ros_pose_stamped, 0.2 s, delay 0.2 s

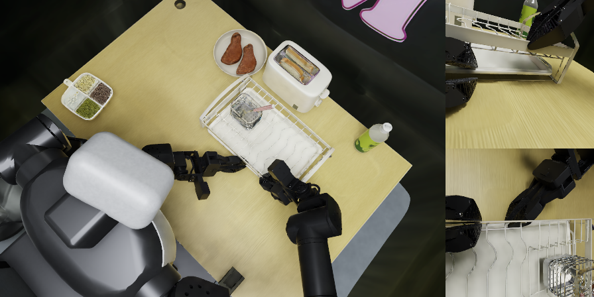R 399 -147 86, 1 57 -82, 100 -1 0, 3. L 404 -60 22, 69 -59 -42, -53 -1 -85, 13. Camera 150 -194 1228, 19 19 -96, 69 -72 0
right_pose: {position: {x: 0.3994, y: -0.1468, z: 0.0864}, orientation: {x: -0.678, y: -0.672, z: -0.213, w: 0.210}}
right_gripper: {position: 0.0028}
left_pose: {position: {x: 0.4040, y: -0.0604, z: 0.0224}, orientation: {x: -0.485, y: 0.689, z: -0.521, w: 0.134}}
left_gripper: {position: 0.0133}

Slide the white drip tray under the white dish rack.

right_pose: {position: {x: 0.3988, y: -0.1473, z: 0.0855}, orientation: {x: -0.678, y: -0.672, z: -0.211, w: 0.210}}
right_gripper: {position: 0.0000}
left_pose: {position: {x: 0.4051, y: -0.0603, z: 0.0226}, orientation: {x: -0.485, y: 0.689, z: -0.521, w: 0.134}}
left_gripper: {position: 0.0267}
